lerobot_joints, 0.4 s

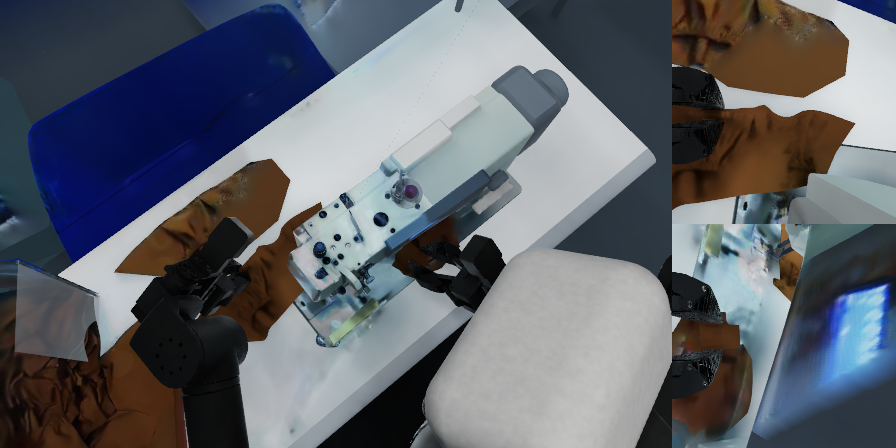R joints 45 -24 14 -136 -15 33 -15, 272 -153 44, 72 17 -67, 23 -97 0, 26. L joints -18 21 -27 -98 -43 37 -81, 449 110 47, 11 -41 -91, -99 -14 -6, 9. Camera 180 108 1071, 22 -17 -96, -62 -78 0
{"right_j1.pos": 44.9, "right_j2.pos": -23.9, "right_j3.pos": 13.8, "right_j4.pos": -136.4, "right_j5.pos": -14.7, "right_j6.pos": 32.7, "right_j7.pos": -14.8, "right_grip.pos": 28, "left_j1.pos": -17.6, "left_j2.pos": 20.6, "left_j3.pos": -26.9, "left_j4.pos": -97.9, "left_j5.pos": -42.8, "left_j6.pos": 37.5, "left_j7.pos": -80.6, "left_grip.pos": 9}

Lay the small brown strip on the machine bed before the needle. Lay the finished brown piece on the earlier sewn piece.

{"right_j1.pos": 43.3, "right_j2.pos": -26.1, "right_j3.pos": 16.3, "right_j4.pos": -136.1, "right_j5.pos": -13.5, "right_j6.pos": 32.8, "right_j7.pos": -12.7, "right_grip.pos": 0, "left_j1.pos": -20.2, "left_j2.pos": 19.1, "left_j3.pos": -27.9, "left_j4.pos": -93.8, "left_j5.pos": -42.8, "left_j6.pos": 34.1, "left_j7.pos": -77.3, "left_grip.pos": 0}
